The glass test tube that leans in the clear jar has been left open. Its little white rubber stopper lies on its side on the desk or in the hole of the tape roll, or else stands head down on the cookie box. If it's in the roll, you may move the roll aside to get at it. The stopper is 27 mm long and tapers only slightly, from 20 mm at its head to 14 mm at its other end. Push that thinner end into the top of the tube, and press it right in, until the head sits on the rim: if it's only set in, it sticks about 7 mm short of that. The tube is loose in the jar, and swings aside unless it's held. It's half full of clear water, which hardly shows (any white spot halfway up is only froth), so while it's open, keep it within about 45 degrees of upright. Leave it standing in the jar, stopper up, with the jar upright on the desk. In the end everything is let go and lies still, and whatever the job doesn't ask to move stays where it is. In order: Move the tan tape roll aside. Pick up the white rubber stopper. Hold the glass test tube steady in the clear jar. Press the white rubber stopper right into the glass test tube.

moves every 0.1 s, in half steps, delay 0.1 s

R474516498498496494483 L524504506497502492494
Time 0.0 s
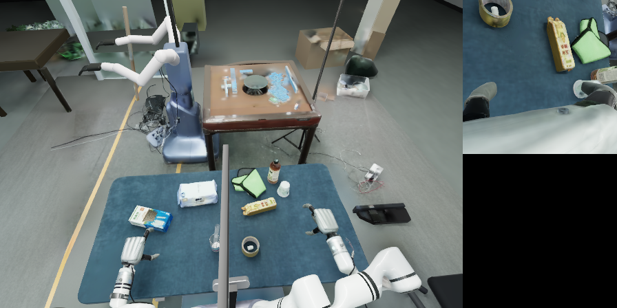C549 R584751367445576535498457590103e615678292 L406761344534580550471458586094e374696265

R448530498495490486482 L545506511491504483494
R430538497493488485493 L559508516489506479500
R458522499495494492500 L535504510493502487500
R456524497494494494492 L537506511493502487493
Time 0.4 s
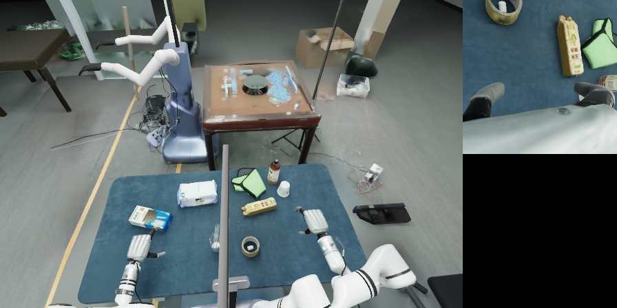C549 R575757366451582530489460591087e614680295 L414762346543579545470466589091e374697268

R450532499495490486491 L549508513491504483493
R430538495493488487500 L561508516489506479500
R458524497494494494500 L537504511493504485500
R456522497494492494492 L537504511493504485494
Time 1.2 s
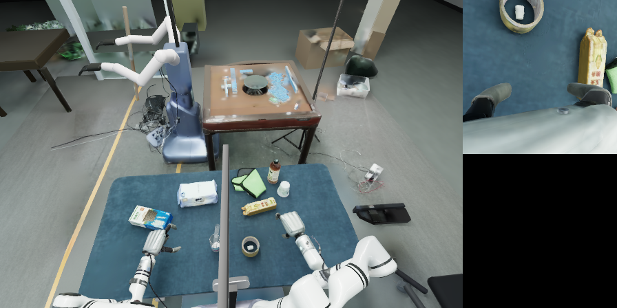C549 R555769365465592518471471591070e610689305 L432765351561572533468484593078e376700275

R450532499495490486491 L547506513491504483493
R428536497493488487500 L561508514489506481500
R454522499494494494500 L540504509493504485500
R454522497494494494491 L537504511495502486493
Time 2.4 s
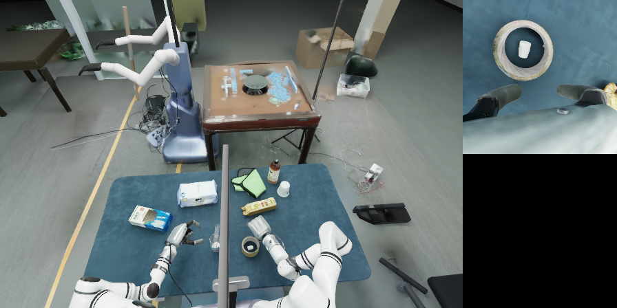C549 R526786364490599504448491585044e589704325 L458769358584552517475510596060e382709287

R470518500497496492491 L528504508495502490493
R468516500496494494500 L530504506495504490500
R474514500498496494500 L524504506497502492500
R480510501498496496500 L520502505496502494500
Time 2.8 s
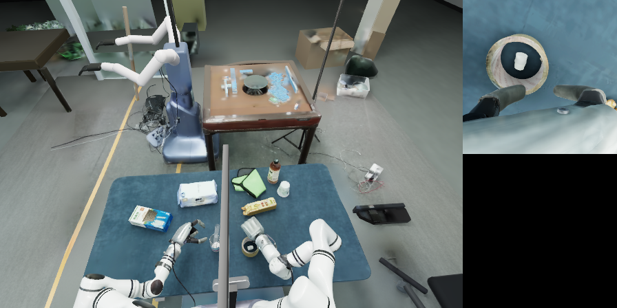C549 R520790364495600501445496583034e583706328 L463770359587547514477515596053e384710290

R484508501498498498500 L516502505
R488508501498498496500 L512500505498500496500
R486508499 L512502503
R486508499500498498500 L514502503498502496500
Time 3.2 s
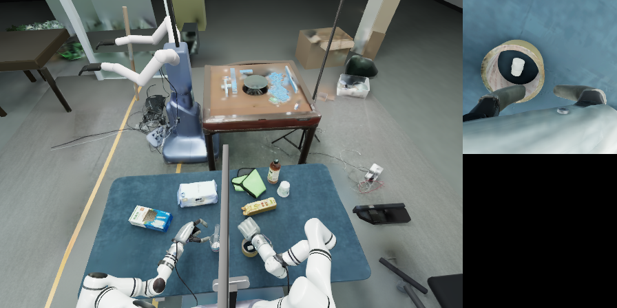C549 R517792364498600500443499582034e579707330 L466770360589544512478517596053e385712291

R486508499498498496500 L514502505498502496500
R492504501 L508500503
R496500502 L504500500
hold
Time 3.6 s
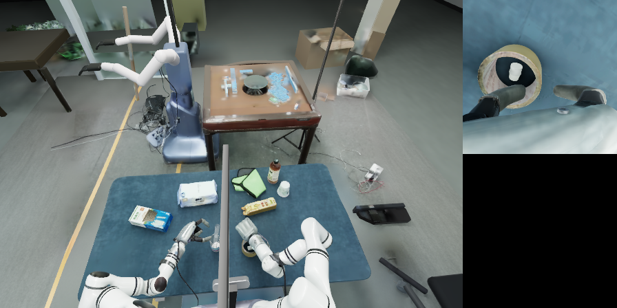C549 R515793364500600499442500582034e576708331 L468771360590543511479518596053e386712292

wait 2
R500516500
R500528500
R500524498
R500520498
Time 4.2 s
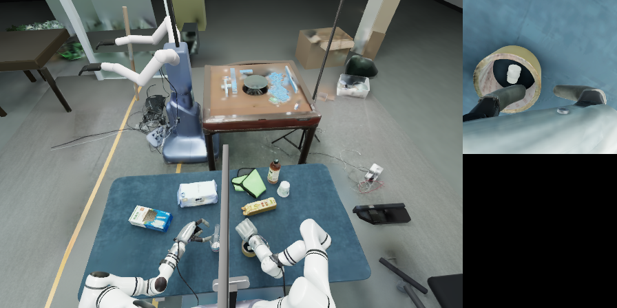C549 R515796364500600499443501582034e576710330 L468771360590542511479519596053e386712292

R500518500
R500518498
R500516498
R500512498
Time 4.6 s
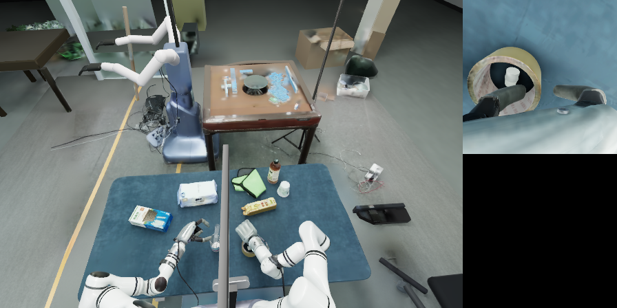C549 R515800364500600499443500582034e575712329 L468771360590542511479519596053e386712292

R500512498
R500512500
R500514498
R500508500500500500468
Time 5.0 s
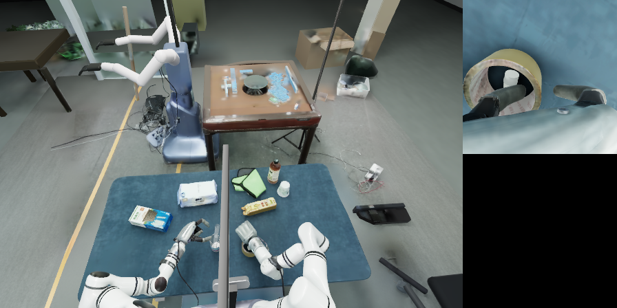C549 R515802364500600499443501582034e575713329 L468771360590542511479519596053e386712292

R500502498500500500468
R500500500500500500495
hold
hold
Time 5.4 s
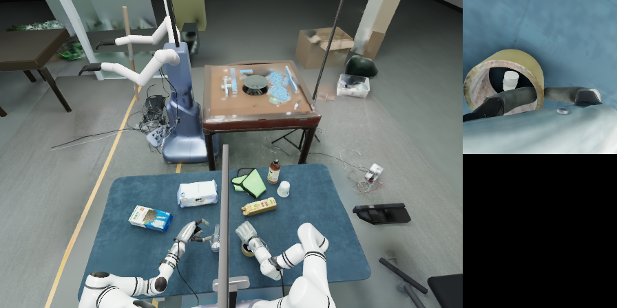C549 R515802364500600499442501582006e575713329 L468771360590542511479519596053e386712292

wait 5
R500480500
R500462500
R506450500
R516450499
R542468495
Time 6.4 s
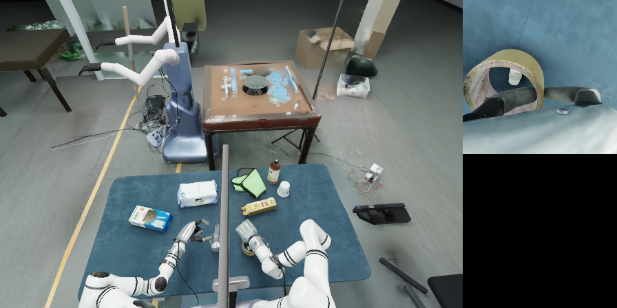C549 R516795363500600499442501582006e577709330 L468771360590542511479519596053e386712292

R563488492
R563502488
R561502488
R565500488
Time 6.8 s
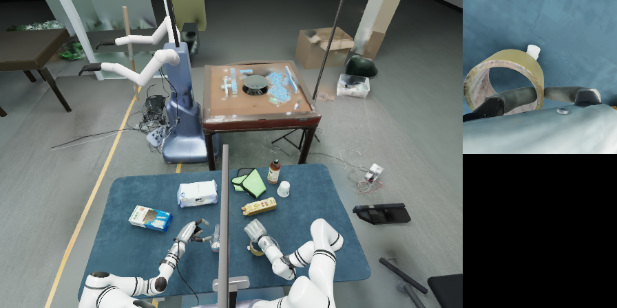C549 R526793362500600499443500582006e585704327 L468771360590542511479519596052e386712292

R563502488
R561502488
R563502486
R563504490
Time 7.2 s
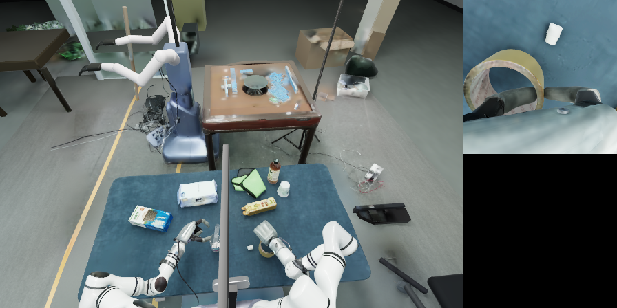C549 R538793360499600499443500582006e594700323 L468771360590542511479519596052e386712292

R549512491
R536518494
R530520494
R516512497
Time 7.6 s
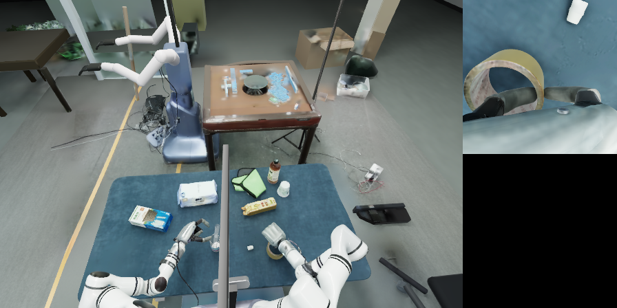C549 R548796358500600499443500582006e599699319 L468771360590542511479519596052e386712292

R506512498
R498516498
R500518498
R498516498
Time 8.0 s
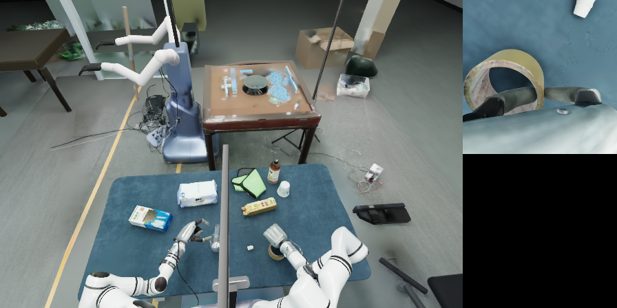C549 R549798358500600499443501582006e599700318 L468771360590542511479519596052e386712292

R500514500
R498514498
R500514498
R498510498
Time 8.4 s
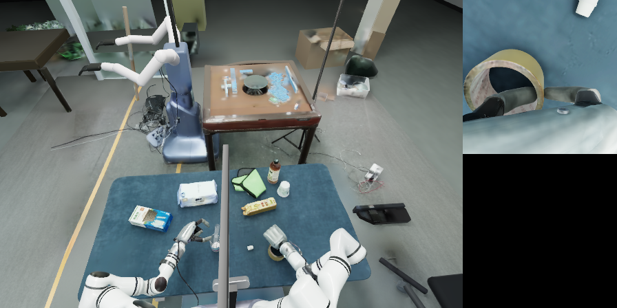C549 R549801358500600499443501582006e599703318 L468771360590542511479519596052e386712292

R500504498500500500530
R498502498500500502530
R500500500500500500520
R500500500500498500506
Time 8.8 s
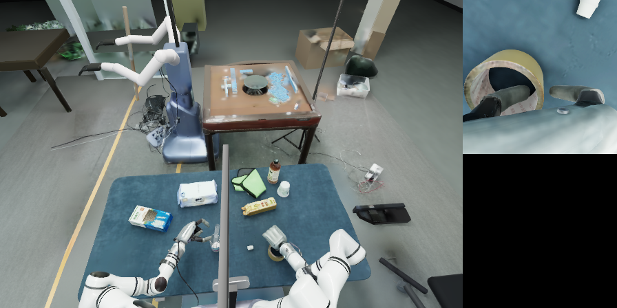C549 R549802358500600500443500582025e598704317 L468771360590542511479519596052e386712292

hold
hold
hold
hold
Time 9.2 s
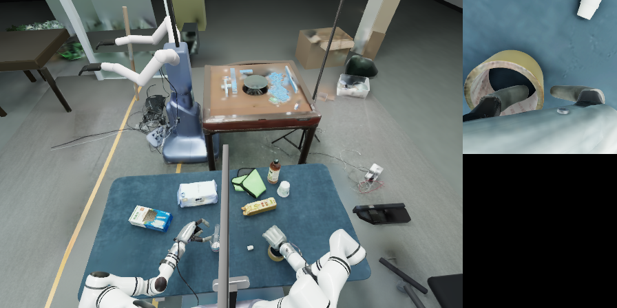C549 R549802358500600499442500582026e599703317 L468771360590542511479519596052e386712292

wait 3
R500476500
R500452500
R482444499497508508500
R464450498495516514500
R448470496491520519500
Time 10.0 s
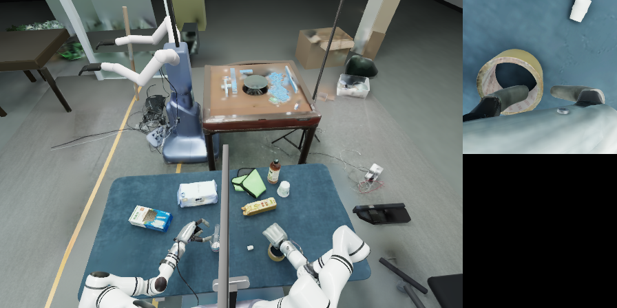C549 R547794357497600498445500583027e599698318 L468771360590542511479519596052e386712292

R442488496490522523500
R440512494491522521500
R446524494491518519500
R462522497493514514500
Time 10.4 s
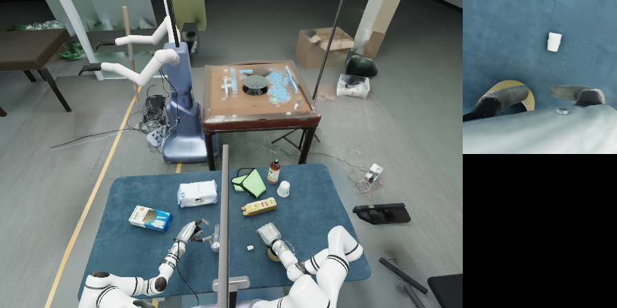C549 R536793356482598493457499590027e596703319 L468771360590542511479519596052e386712292

R472520498495512510500
R478522499495510510500
R482520499495508508500
R486516499498506506500
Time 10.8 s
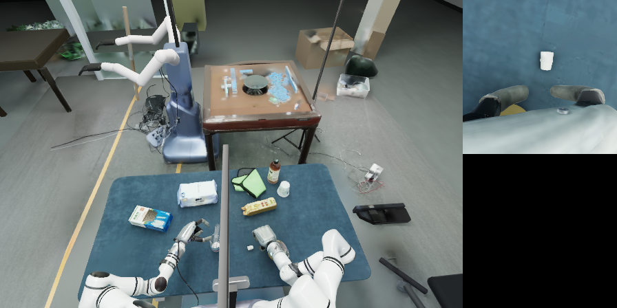C549 R530798356474596491464499593027e593710319 L468771360590542511479519596052e386712292

R486512497498504506500
R490512497498504504500
R490512499498504504500
R488512497498506504500
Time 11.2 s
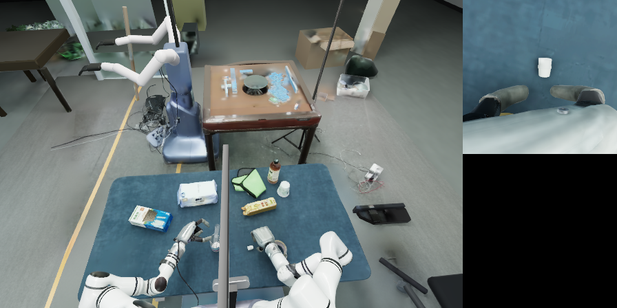C549 R528800356471595490467500594027e592713319 L468771360590542511479519596052e386712292

R490510499498506504500
R494506500
hold
hold
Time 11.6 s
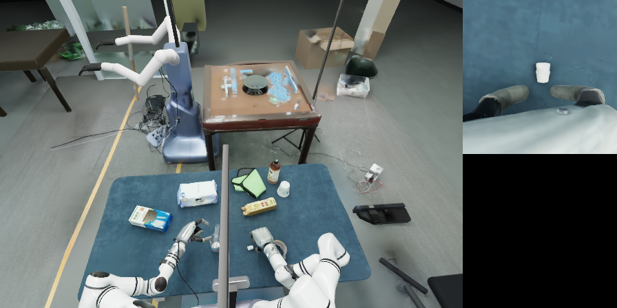C549 R527802356469595490469500595027e590716318 L468771360590542511479519596052e387713292

hold
R476518496 L524504504498500498500
R454534493 L546510507
R462524493 L534506506
R480520499 L520504505500498500493
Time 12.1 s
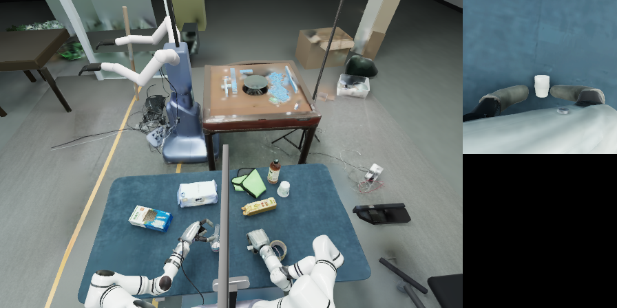C549 R521806354468594489470500595027e586720318 L474772361590541510480520596052e389715294

R488528503 L522506507500498502493
R488524499500498500496 L526504506
R494514498 L516502505
R500506500500498500481 L504500504500498500465
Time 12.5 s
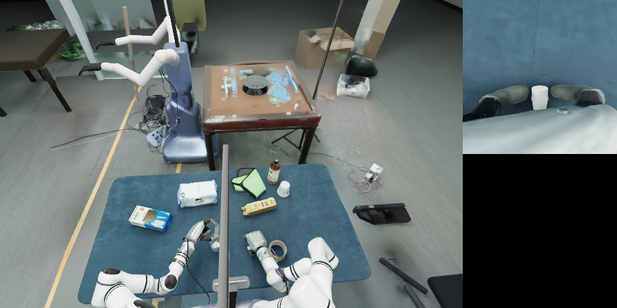C549 R519810355468594490470500595027e583724317 L478773362590542510480520596046e392718295

R498502500500498500483 L500500502500500500465
R498500500500500500495 L498500502502500500488
R500500500502500500495 L498500502502500500493
R500500500502500500495 L498500500500500500493
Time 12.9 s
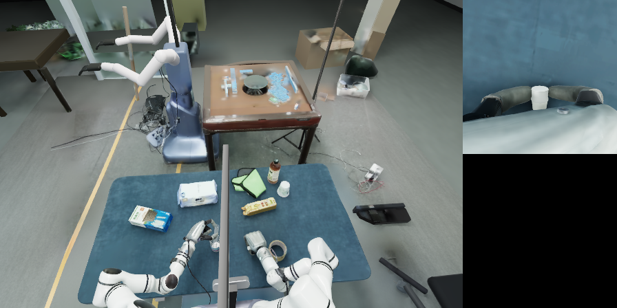C549 R519811354468594489469500595017e583724317 L479773362590542511480519596019e393719296

L498502500500500500493
R500486500 L495496492508500495490
R500474500 L491494485517500489490
R500470504 L491496483519500491490
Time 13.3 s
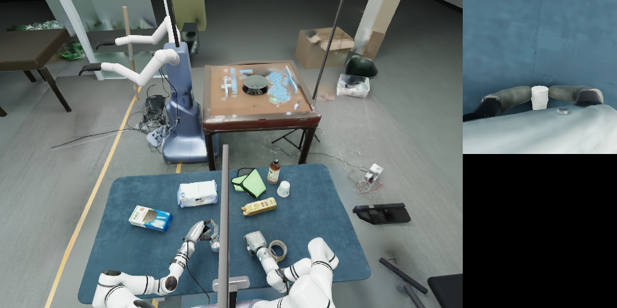C549 R519809354468594490469500595017e583723317 L478772361592538512480517597019e393720294

R500482504 L497496490512500497490
R500486502 L497496492510500495490
R500486500 L494498494511500493490
R500484502 L495500492512500495490
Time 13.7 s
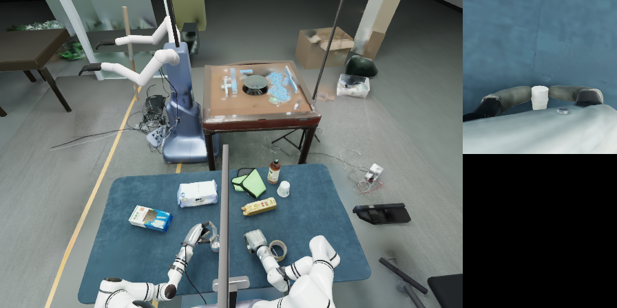C549 R519806354468594490469500595017e584721318 L477772359593532516480509598019e394724289

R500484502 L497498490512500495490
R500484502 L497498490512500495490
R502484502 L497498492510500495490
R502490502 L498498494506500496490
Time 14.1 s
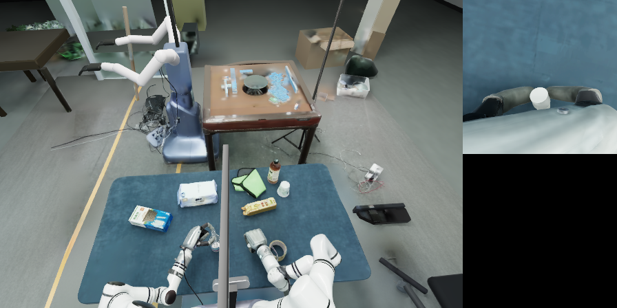C549 R519803354468594490469500595009e585720319 L476771358595527518481502598019e395727287

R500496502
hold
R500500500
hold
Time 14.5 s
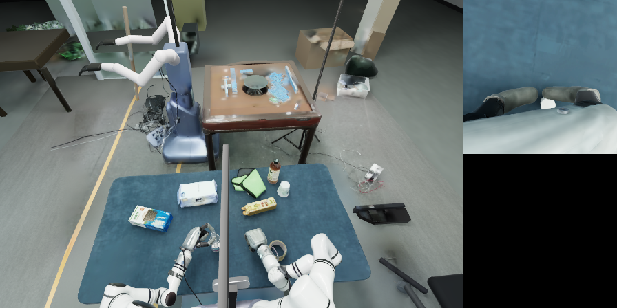C549 R519802354468594490469500595006e586719319 L475771357595526519481501598019e396728287

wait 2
R506496506495496514509
R511490511490492525509
R525490518488490525515
R519490513488488527512
R519490513488488527517
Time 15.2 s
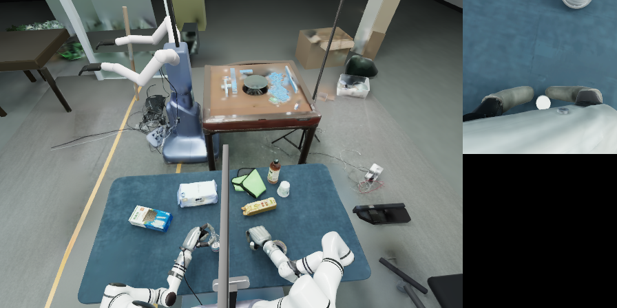C549 R520800357451585482465500594016e594712318 L475771357595526519481500598019e396728287

R521492513490488525513
R517498509495492512508
R512504503
hold
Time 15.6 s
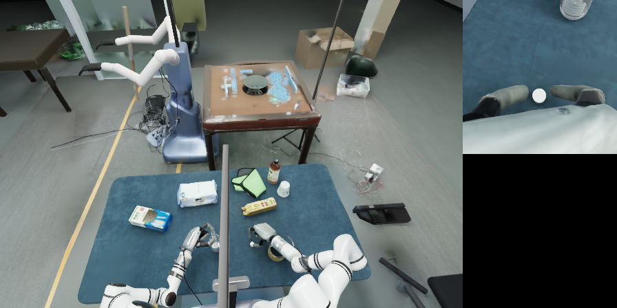C549 R523798359441576474460500592027e600707313 L475771357595526519481500598019e396728287

hold
hold
R500520498
R500542498
R500546494
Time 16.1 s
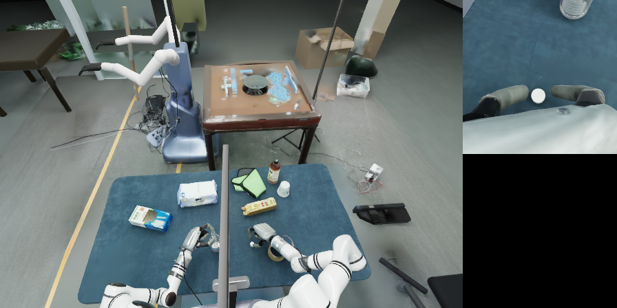C549 R523800359441576474460500592027e600709313 L475771357595526519481500598019e396728287

R500536496
R500522498
R502514498
R500506498500498500478
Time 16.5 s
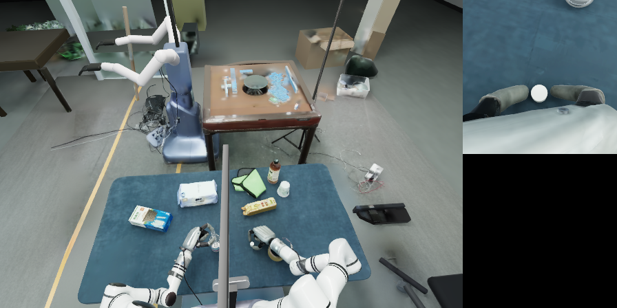C549 R523806359441576474460500592027e598714312 L475771357595526519481500598019e396728287

R500504498500498500478
R500502498500500500492
R500502498500500500494
R500502498500500500494
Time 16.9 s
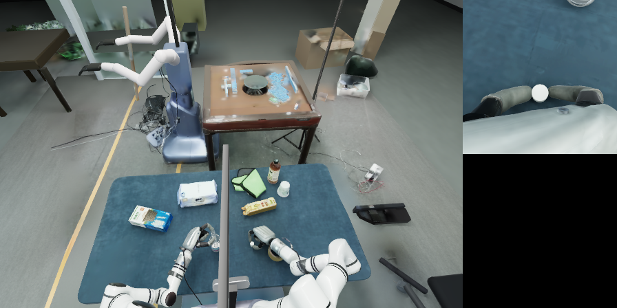C549 R523807359441576474459500591018e598714312 L475771357595526519481500598019e396728287

R500502498500500500494
R500486498
R500468498
R500456502
R500454506
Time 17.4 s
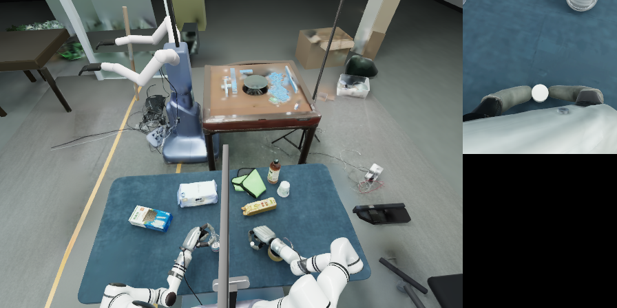C549 R523803358441577473459500591018e599712312 L475771357595526519481500598019e396728287

R500470504
R500488504
R500496504
R500496504
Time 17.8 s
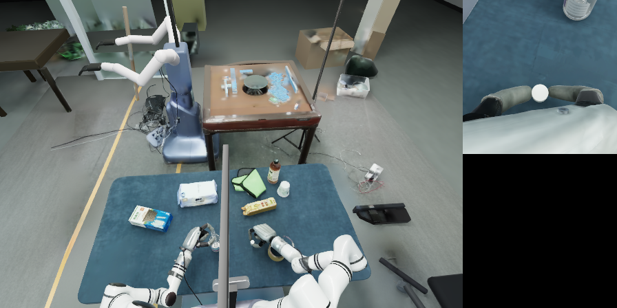C549 R523799358441576474459500591018e600707313 L475771357595526519481500598019e396728287

R500498504
R500498504
R502498502
R500498502
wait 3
R472468498500486500490
R446436498500470500490
R430418499502462500490
R432422497502462498490
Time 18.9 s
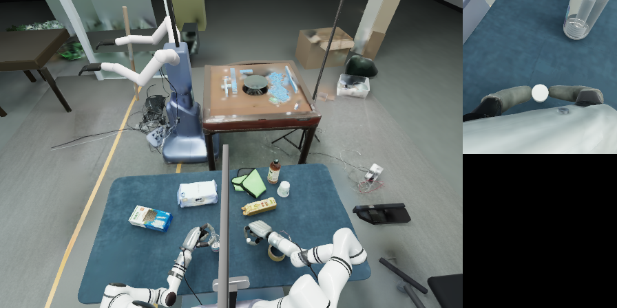C549 R516790358445576466448500585016e599701318 L475771357595526519481500598019e396728287

R430424495502462500500
R432424495502462498507
R436426498504460496507
R436424500506460496506
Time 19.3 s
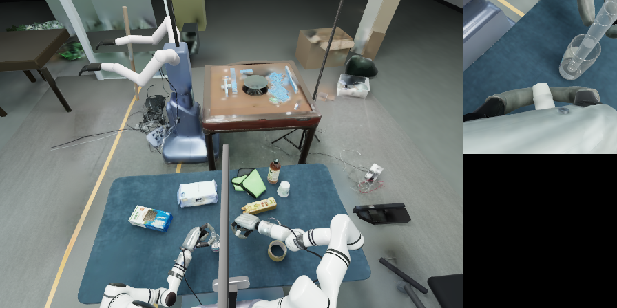C549 R501774357454575453428499570000e593687325 L475771357595526519481500598019e396728287

R440428502510460495506
R440430502510460495505
R438428500508458497505
R438428500508458497505
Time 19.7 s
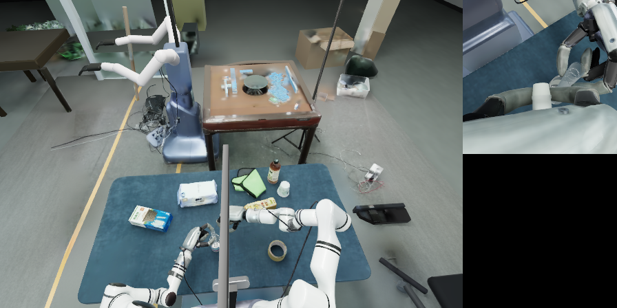C549 R488758357467575443413499549001e579672332 L475771357595526519481500598019e396728287

R456460501508470497505
R474492502506484498505
R486508499502492498505
R486504497502492498505
